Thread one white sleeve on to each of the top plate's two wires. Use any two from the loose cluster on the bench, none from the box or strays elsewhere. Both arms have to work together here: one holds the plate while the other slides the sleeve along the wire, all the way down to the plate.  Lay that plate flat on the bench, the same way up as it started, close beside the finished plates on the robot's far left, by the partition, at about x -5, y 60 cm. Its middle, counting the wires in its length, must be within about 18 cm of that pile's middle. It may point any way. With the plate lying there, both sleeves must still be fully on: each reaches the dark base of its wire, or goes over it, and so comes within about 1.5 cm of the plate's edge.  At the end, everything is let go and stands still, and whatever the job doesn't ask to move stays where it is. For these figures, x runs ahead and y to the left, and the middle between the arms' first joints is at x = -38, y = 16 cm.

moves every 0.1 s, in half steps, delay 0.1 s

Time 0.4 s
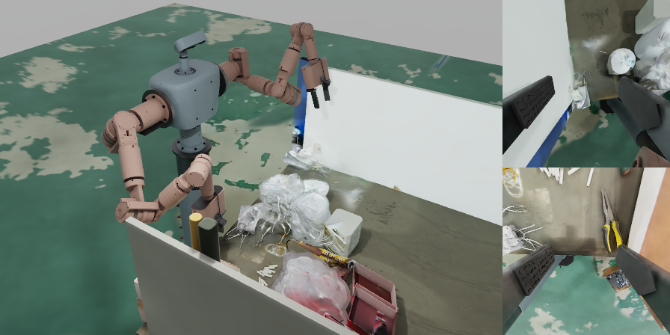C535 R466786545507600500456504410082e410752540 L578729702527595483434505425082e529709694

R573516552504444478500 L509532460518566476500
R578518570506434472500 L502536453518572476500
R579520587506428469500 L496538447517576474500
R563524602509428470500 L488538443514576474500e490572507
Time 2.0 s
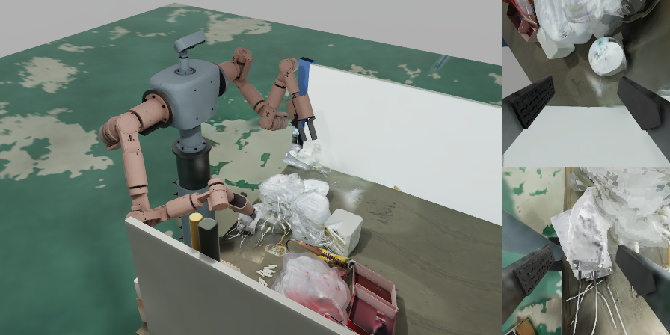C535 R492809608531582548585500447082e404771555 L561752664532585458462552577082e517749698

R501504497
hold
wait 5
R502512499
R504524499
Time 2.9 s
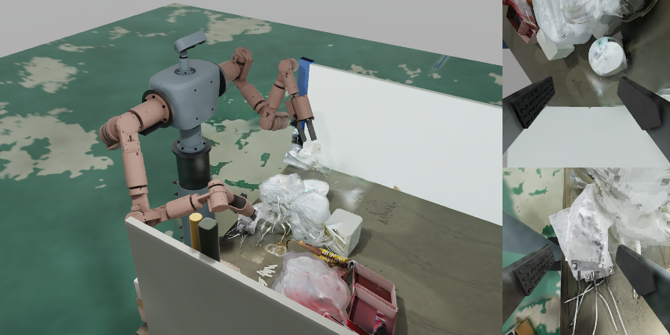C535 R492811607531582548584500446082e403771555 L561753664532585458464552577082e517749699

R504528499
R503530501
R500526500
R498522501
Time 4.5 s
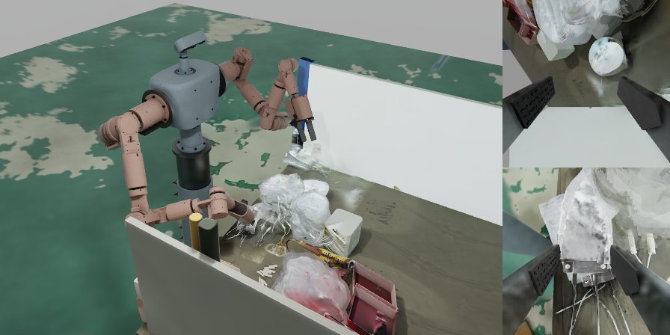C535 R492818607530582548584500446063e403773556 L560753663532585458466552579082e517750699

R497418509499496498490 L461518478508540487500e512524521
R488402529496480498490 L444522470511556483500e516530528
R479396548494470502490 L434526470513568477500
R483390564494464502490 L422526470513576477500
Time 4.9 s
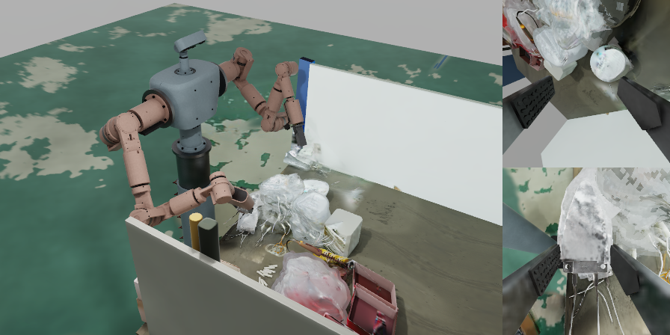C535 R490801611526583549588500453062e411767555 L551756658526584453501548588082e518754702

R487390574493460500490 L415526473514578478500
R512408579494464499490 L412522477514580478500e518512519
R534424580494470499490 L411518482513580477500e527506518
R544446569496478501490 L413516488515582476500
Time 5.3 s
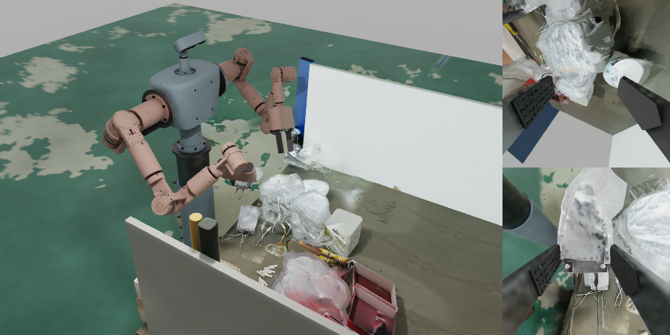C535 R489782626512586550597500477062e430755559 L533761652512586450557535574082e518758705

R544462559497484499490 L408514489516580477500
R531478539498490501490 L410512491517576479500
R519484526500494500490 L411510489517572479500e514472486
R509492511 L421508490516562480500e520468487
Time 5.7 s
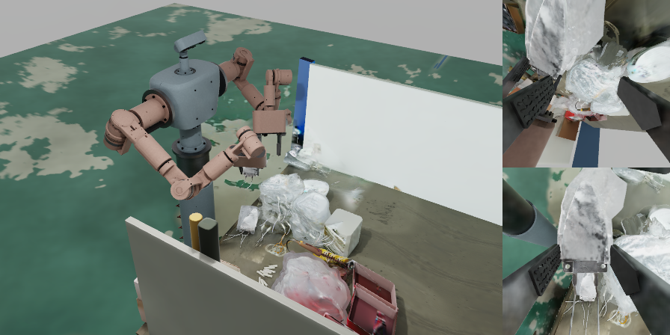C535 R496775636506586550599500487062e442746568 L514764650500590457593516532082e519756703

R502498503 L437506492514554481500
L451504492512542485500
L457502493509534489500
L472502497506522494500e520474494
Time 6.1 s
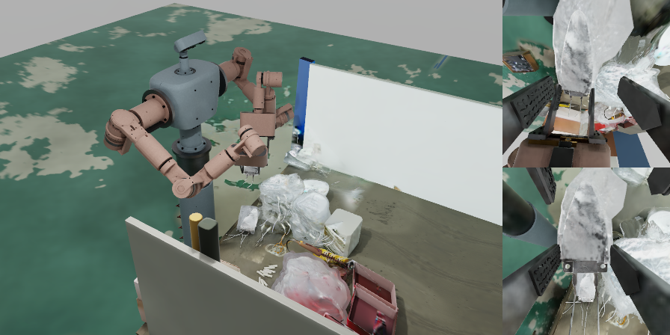C535 R497775636506586550599500488062e443745569 L502765648497594467600503497082e521750700

L482502498505512497500e530476502
L497500499502508496500
hold
hold
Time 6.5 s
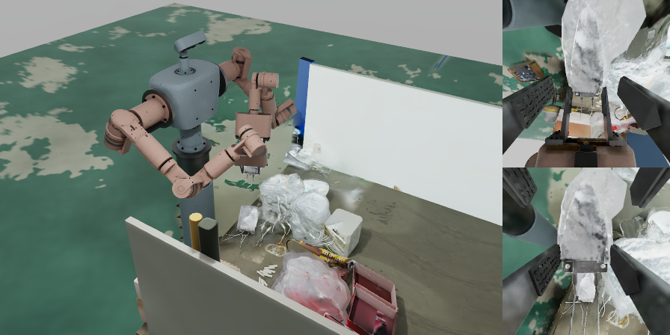C535 R497775636506586550599500488062e443745569 L498765648496595469599500488082e523747699

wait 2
L502510499
L504520495
L503534491
L499544488499498503500e528514527
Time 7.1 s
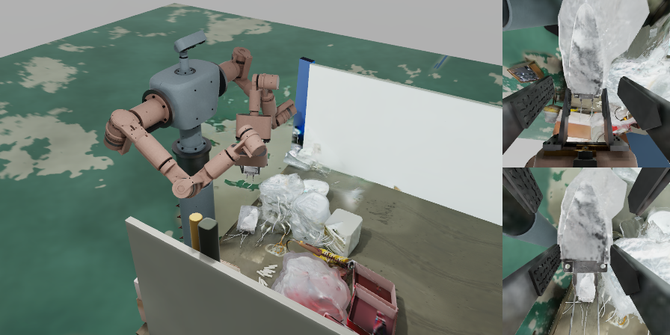C535 R497775636506586550599500488062e443745569 L499768647496595469599500488082e524748701

L499540491e532508527
L506532494
L503524493
L499520496
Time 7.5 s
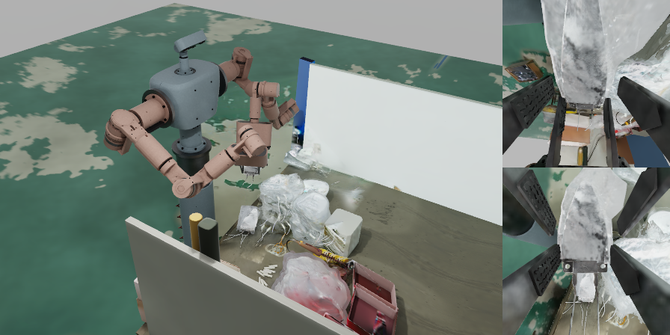C535 R497775636506586550599500488062e443745569 L499775645495595468599501488082e528751705

L499510498500500500460e513496506
L500504500500500500460e514490503
L502500499501500497460
L502500499501500497460
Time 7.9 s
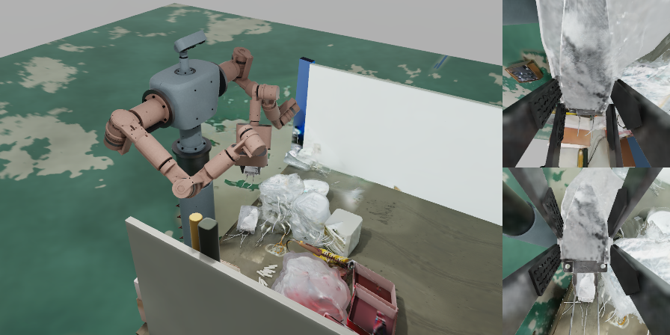C535 R497775637506586550599500488062e443745569 L498777644495595469599501488060e529751706

L500500500500500500460
hold
hold
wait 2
R500500500500500500521
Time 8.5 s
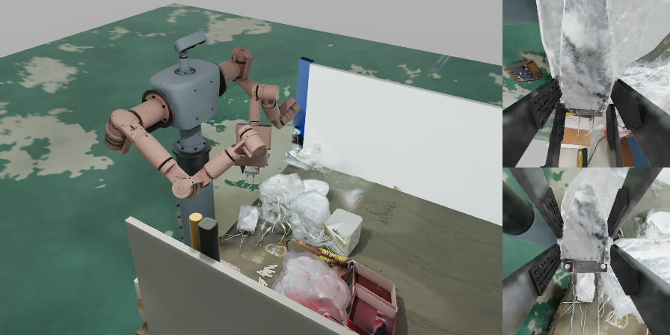C535 R497775636506586550599499488062e443745569 L498777644496595469599501489060e530751706

R500500500500500500521
R502500499500500500510
hold
hold
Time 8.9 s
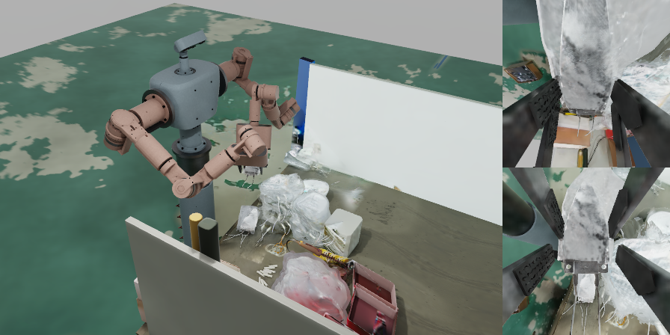C535 R497775637506586550599500488082e443745569 L499777644496595469599501488060e529751706

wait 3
R499486496
R498474494
R497458478498506501500
R497448463497512502500
R497468435493528504489
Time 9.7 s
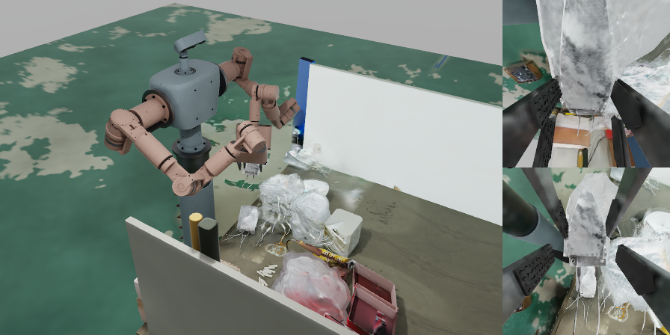C535 R497769634506587549599501485082e444742567 L499777644496595469599501488060e529751706

R496492411490542507489
R494506386487554509483
R493508375486562512486
R492508369484564513482
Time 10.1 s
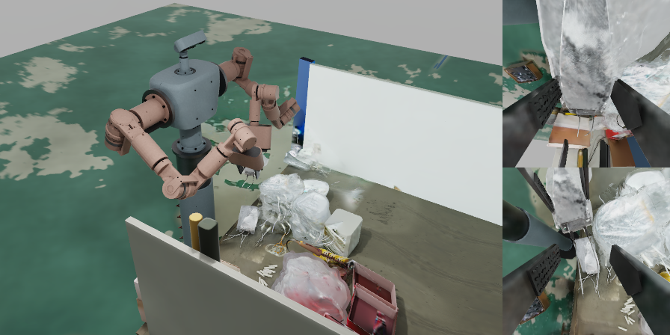C535 R496766615516591539588505453063e439739558 L499777644496595469599501488060e529751706

R490508370484564513486
R493514370487564509482
R493520370487564506486
R494530372489566505485
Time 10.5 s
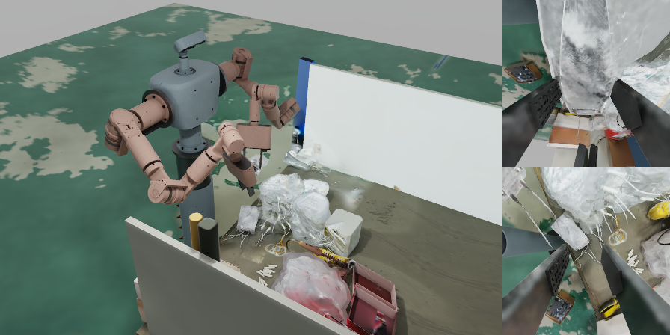C535 R494769589522595521556505417040e432738549 L499777644496595469599501488060e529751706

R496540375489568502489
R499552380493568497495
R501560386493566493500
R502570391493566490500
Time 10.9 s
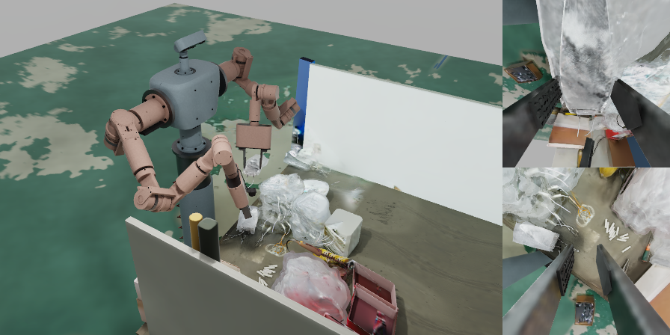C535 R495777564528596502509499400028e422743543 L499777644496595469599501488060e529751706

R503576397494564487500
R502580398496562486500
R503582400496562486500
R502576410496558486500
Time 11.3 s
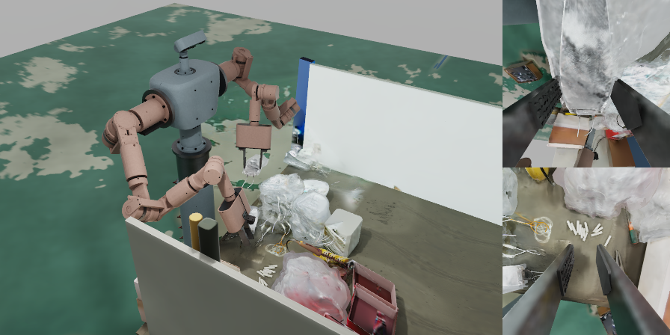C535 R496792542534592483462497407028e411753542 L499777644496595469599501488060e529751706

R502570420497552488500
R501568437497542492500e480528513
R500566450498532494500e484522513
R498566472498516497500
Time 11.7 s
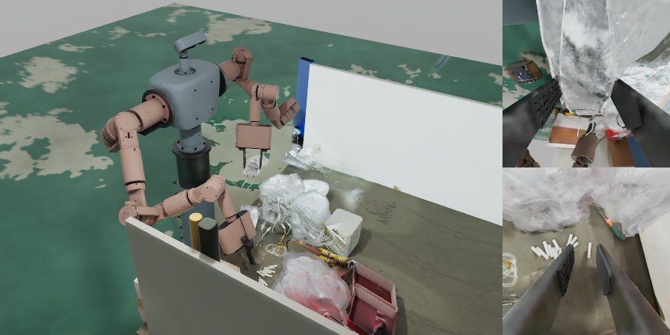C535 R497806526534589469432500427028e406761545 L499777644496595469599501488060e529751706

R498568489499508498500
R499550498
R498532501
R498514501
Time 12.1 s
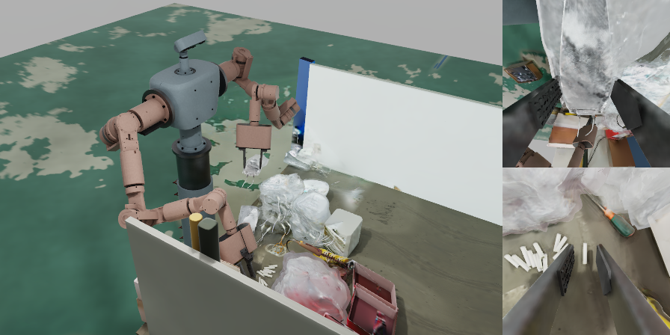C535 R497817524533588466428500431028e403765548 L499777644496595469599501488060e529751706

R498504501
hold
hold
R502512499500500500495
R503522498500500500495
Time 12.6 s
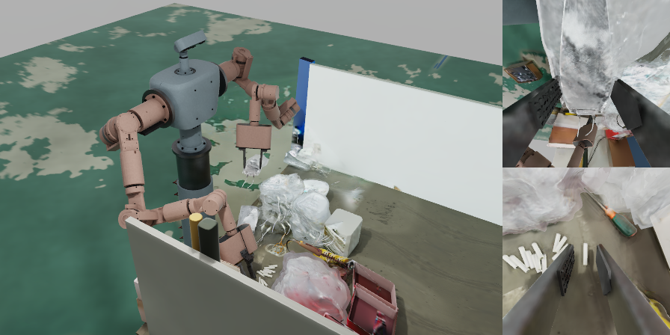C535 R497818523533588466428500431027e403766548 L499777644496595469599501488060e529751706

R502530499501500502492
R502532499501500502492
R503526501500500500492
R500520500500500500492
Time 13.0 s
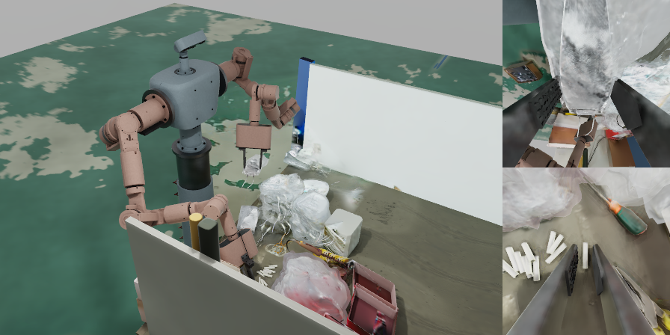C535 R498824523533588466428500431017e402767550 L499777644496595469599501488060e529751706

R500516500500498500495
R500514500
R500508500500500500495
R500502500500500500495
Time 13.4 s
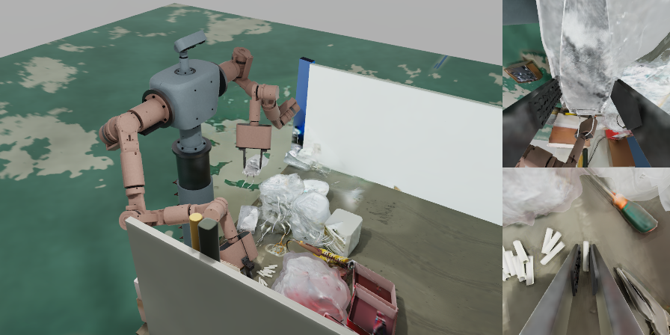C535 R498827523533588466428500430009e402768550 L499777644496595469599501488060e529751706

R500500500500500500495
R500500500500500500495
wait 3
R500500500500500500506
hold
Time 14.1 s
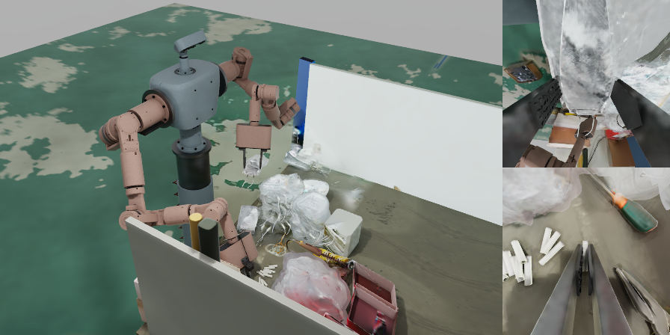C535 R498827523533588466428500431005e402768550 L499777644496595469599501488060e529751706

hold
hold
R500488500
R500474500
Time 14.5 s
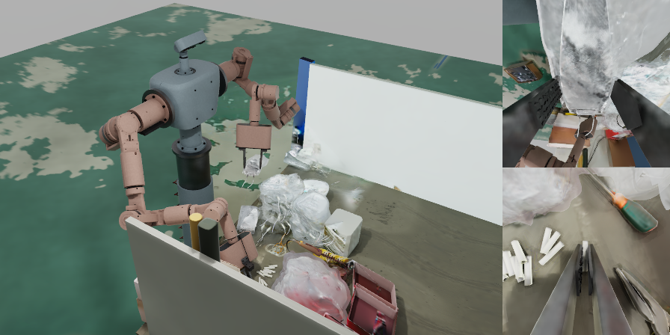C535 R498827523533588466428500431005e402768550 L499777644496595469599501488060e529751706

R496458515501488504500
R496444529500474507500
R492434546501454512500
R487432564501438516500
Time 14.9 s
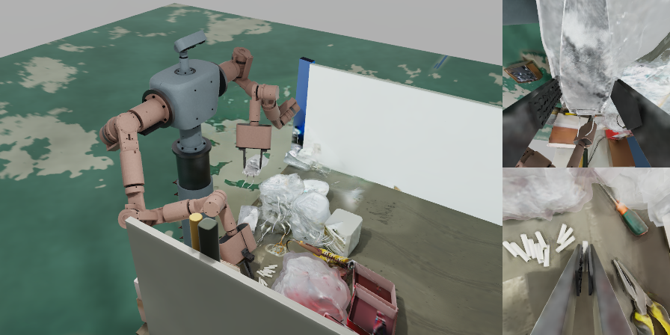C535 R497818528533590472439498421005e403764547 L499777644496595469599501488060e529751706

R485426575501430519500
R484420580502424521500
R485416582502420518500
R486414584502420513500
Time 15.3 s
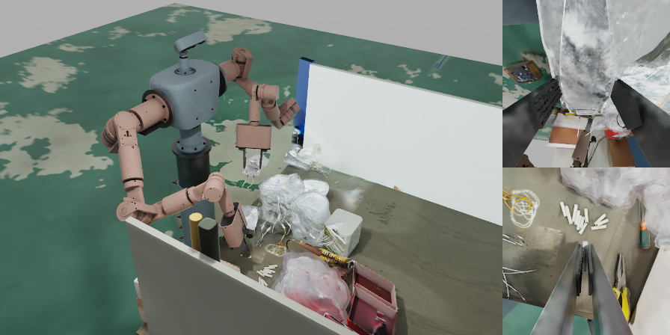C535 R493803545530595491490493401005e406754540 L499777644496595469599501488060e529751706

R484414585504420509500
R486416587504420507500
R486416587506420501500
R486416587508420497500
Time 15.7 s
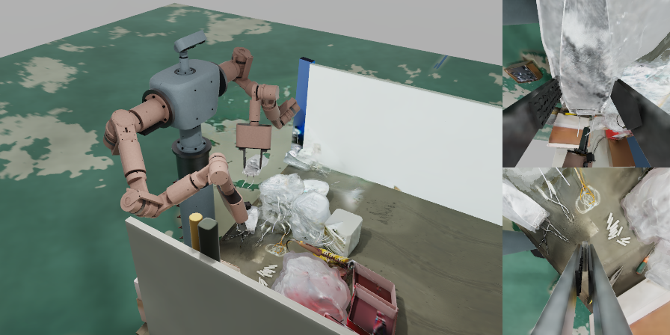C535 R490786563524597509549496413005e413743537 L499777644496595469599501488060e529751706

R486424579509426496500
R487430574511432495500
R489440563509444496500
R491448554507452496500
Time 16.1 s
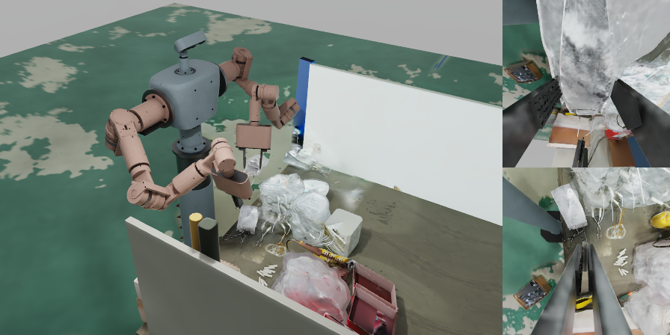C535 R486772578516595527587499450005e420735538 L499777644496595469599501488060e529751706

R494462545505462497500
R495472539505470497500
R502496539503482498500
R507514543500492500500
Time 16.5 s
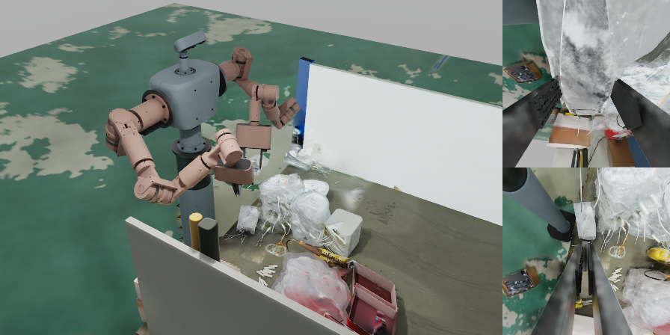C535 R485765588511593534597498474005e426732540 L499777644496595469599501488060e529751706

R506518534
R505516526
R502508511
hold
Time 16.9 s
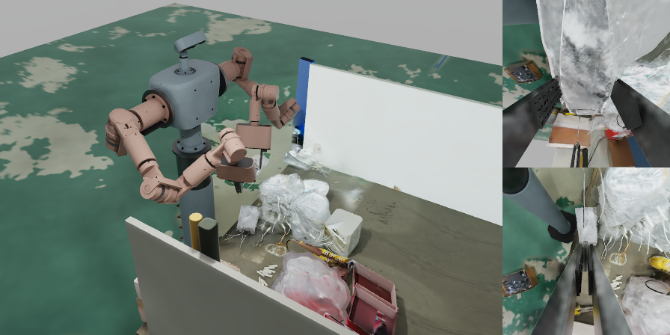C535 R486767593510593534597498477005e428733543 L499777644496595469599501488060e529751706

hold
hold
R501506509
R501510519
R500512522
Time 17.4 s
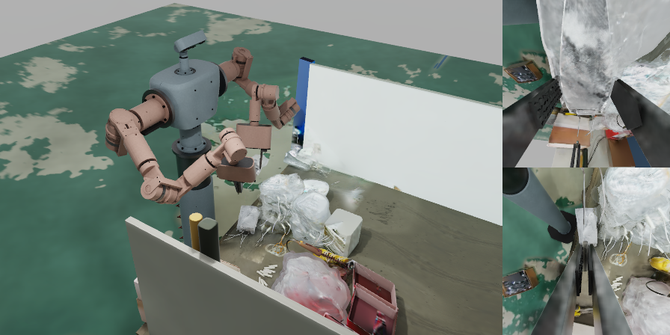C535 R486768595510593534597498476005e429734544 L499777644496595469599501488060e529751706

R502510521
R501506512
R501502504
hold
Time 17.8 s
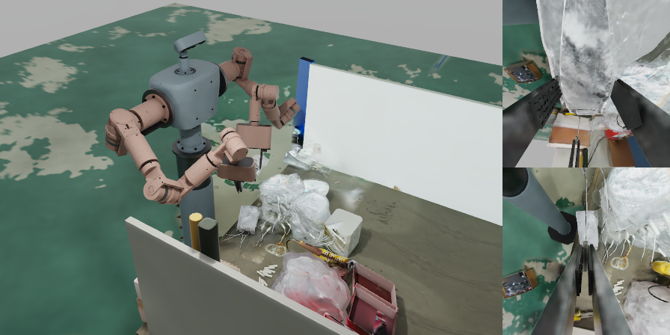C535 R486770598510593534597498477005e430736545 L499777644496595469599501488060e529751706

hold
R502500506
R503502512
R503502515
R504502517
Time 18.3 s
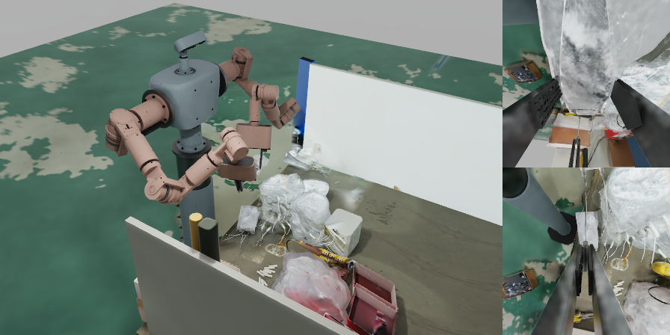C535 R487770599510593534597498476005e430736546 L499777644496595469599501488060e529751706

R504502517
R504502514
R503502508
hold
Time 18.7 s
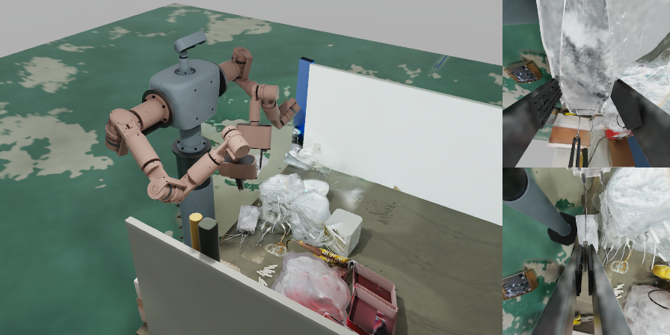C535 R488770602510593534597498477005e432736548 L499777644496595469599501488060e529751706

hold
hold
R502500511
R506502523499500503500
R511504538
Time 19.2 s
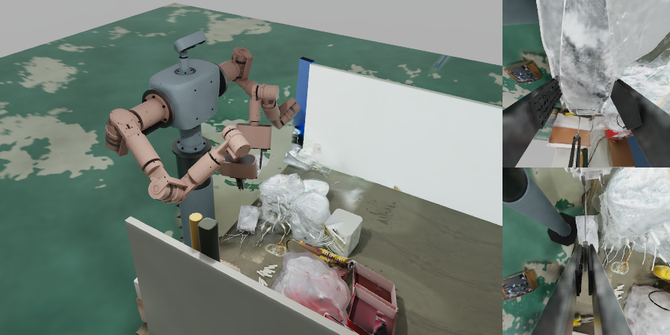C535 R488771604510593534597498476005e433736549 L499777644496595469599500488060e529751706

R512506547498498501500
R513506552497496502500
R511506553494494502500
R510508551494496502500
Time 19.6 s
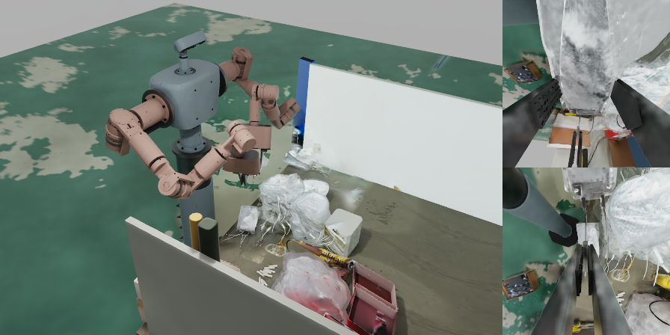C535 R490772613508594532598500478005e438736555 L499777644496595469599500488060e529751706

R511508548494498502500
R507506539498494501500
R504504531500488500500
R502504528503490501500
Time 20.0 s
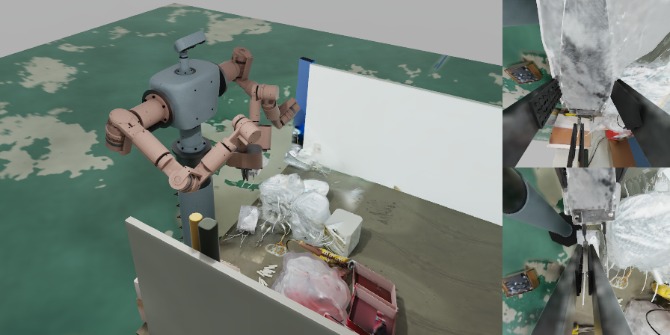C535 R492774622506595530598500481005e443736562 L499777644496595469599500488060e529751706

R500504529504492499500
R501502523504492499500
R501502519504494499500
R499502510
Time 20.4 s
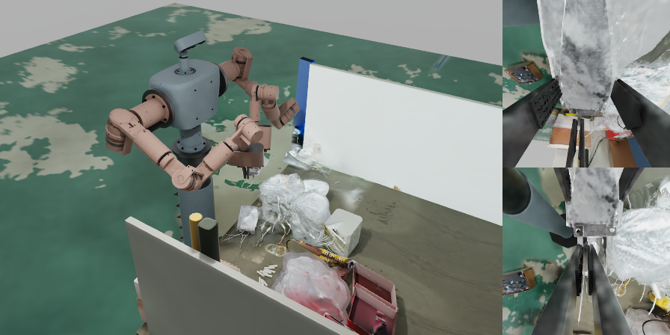C535 R493774626505595532599500486005e445736564 L498777644496595469599501488060e529751706

R498500504
hold
hold
R501500502501500502514
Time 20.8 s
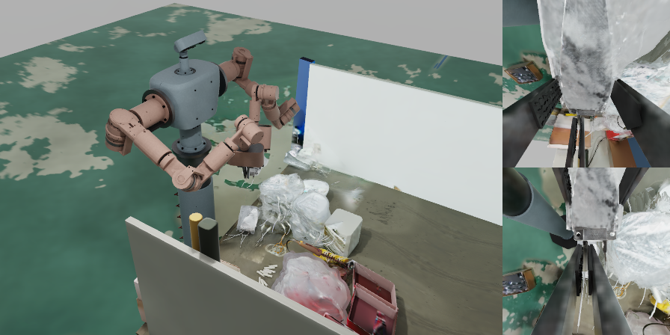C535 R493774627505594533599500487005e445737564 L498777645496595469599501488060e529751706

R500500500501500502511
hold
hold
hold
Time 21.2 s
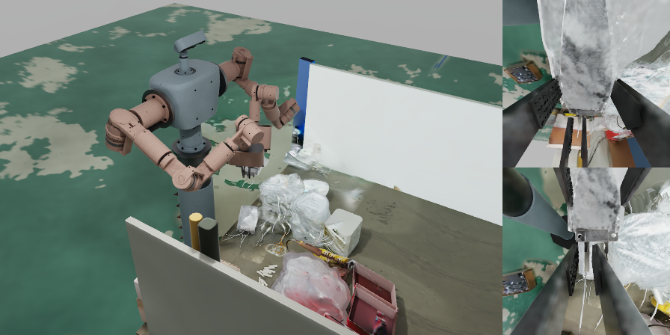C535 R493774627504594534599500487016e445736565 L498777644496595469599501489060e529751706

hold
R499486498
R499472496
R502458482497508499500
R502448470496518501500
R504468445491538504500
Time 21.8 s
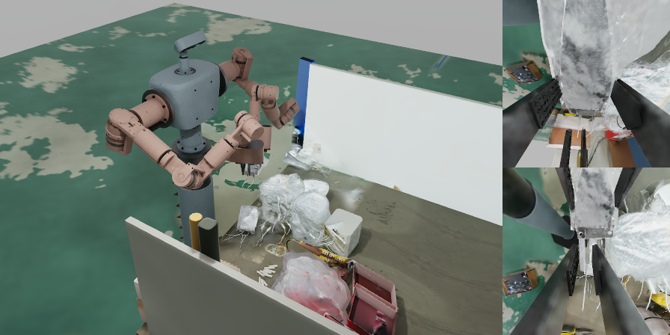C535 R492768625504594532599501483016e445733564 L498777644496595469599501489060e529751706

R507492423486556504500
R506504405483570504504
R506508393482578505500
R505510389481582508505
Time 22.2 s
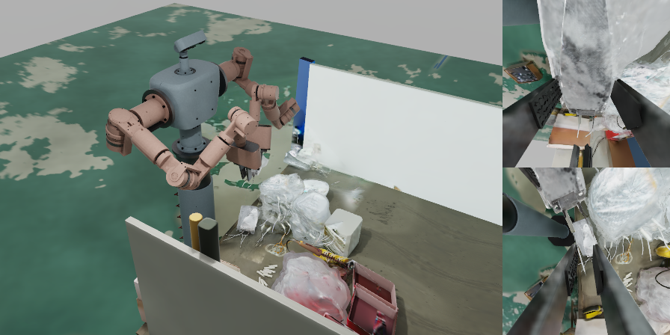C535 R493766609512597519582501442019e443730558 L498777644496595469599501489060e529751706

R506510390483582507500
R508516393482580502500
R508522393483582499500
R509532398484582494500
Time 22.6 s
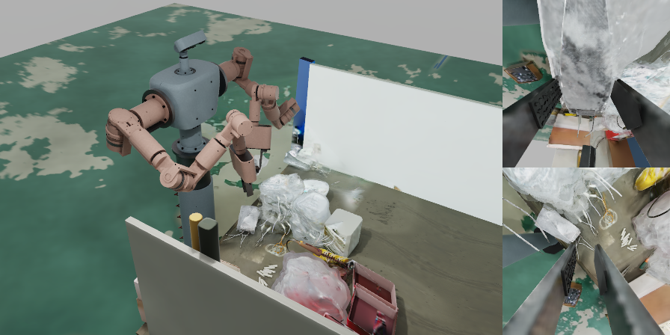C535 R495769587515599498533493406023e440730554 L498777644496595469599501489060e529751706

R510540400484582491500
R512550403485580488500
R514556406486580483500
R517568410484580477500
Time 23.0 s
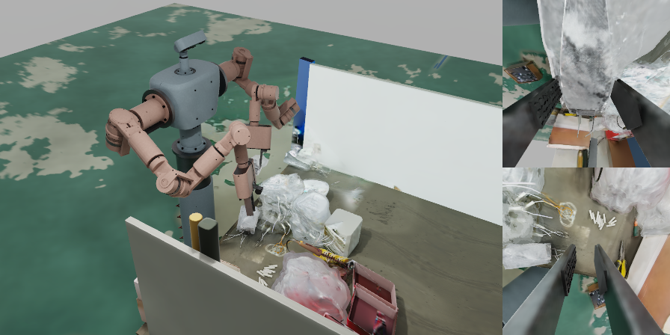C535 R498777566515596478472483406023e436735552 L498777644496595469599501489060e529751706

R517576414484578472500
R518582418484574472500
R516582420483574471500
R515576425484568472500
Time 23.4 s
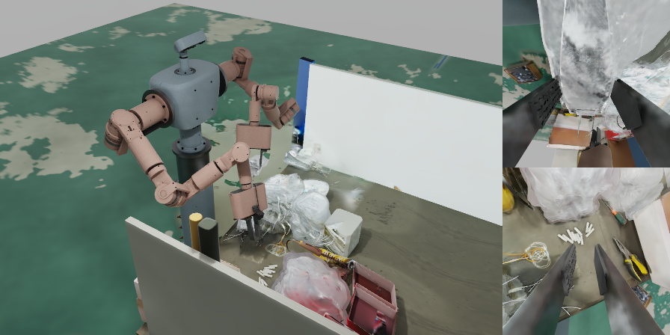C535 R502792547516589458421486440023e432746554 L498777644496595469599501489060e529751706

R514572435486562476500
R512568449489550481500
R509566460490540485500
R506568477494524492500
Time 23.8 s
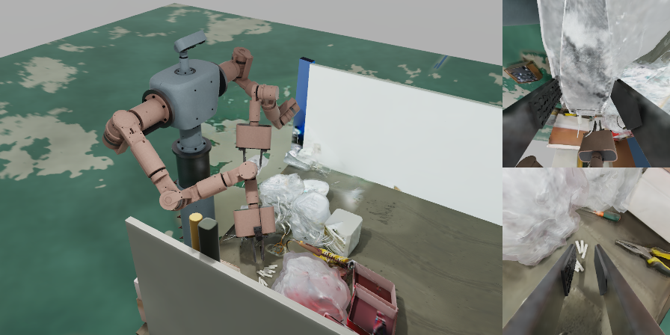C535 R505806534510582444402498479023e432755561 L498777644496595469599501489060e529751706

R503570493499510498500
R500552500
R498532501
R500514500
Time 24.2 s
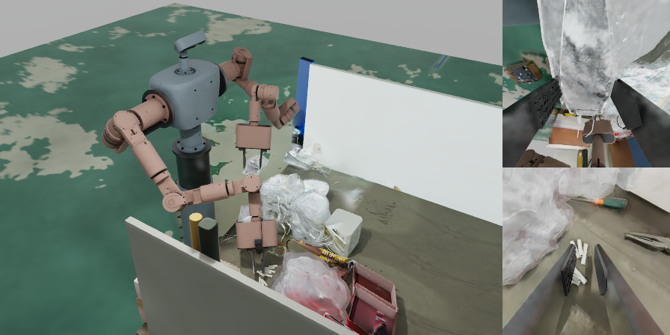C535 R505818532507581442401499487023e432759566 L498777644496595469599501489060e529751706

R500504500
hold
hold
R500508500500500500495
R501516502500500500495
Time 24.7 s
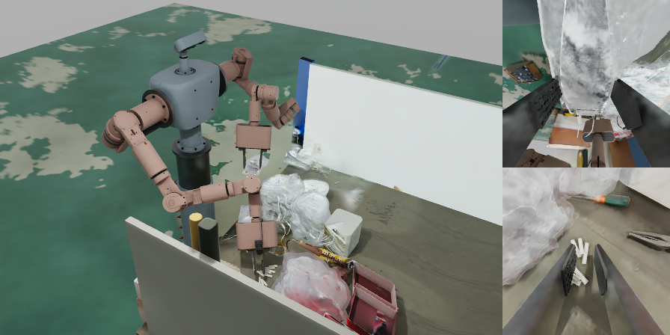C535 R506819532507581442401500487022e432759567 L498777644496595469599501489060e529751706

R501522504500500500492
R501524504500500500492
R499524503500500500494
R501520502
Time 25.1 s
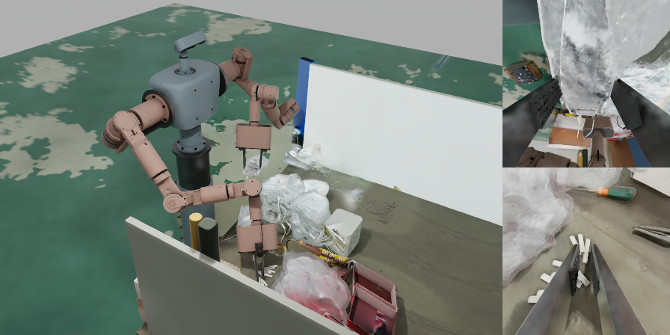C535 R506823533507581442401500488013e431760568 L498777644496595469599501489060e529751706

R500516500
R501514497
R502508492
R501504487
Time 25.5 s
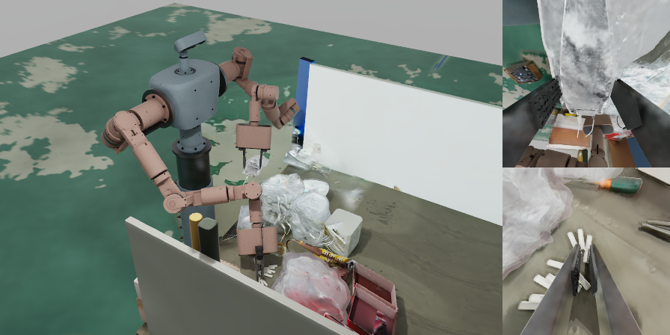C535 R506826533507581442401500487011e431761569 L498777644496595469599501489060e529751706

R500502493500500500495
R499500498500500500495
R499500498500500500495
R500500500500500500495
